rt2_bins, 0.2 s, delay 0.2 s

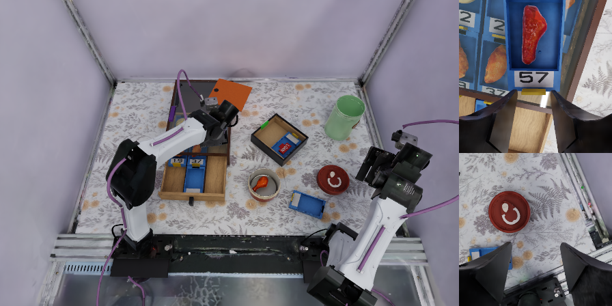R 175 -410 216, 63 -29 -72, -42 -91 0, 64. L 358 83 117, 55 12 -82, 19 -98 -1, 44. Camera -174 -3 966, 49 3 -87, 1 -100 -2

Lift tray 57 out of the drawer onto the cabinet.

0 128 128 128 128 128 128 67 140 130 142 125 141 128 91
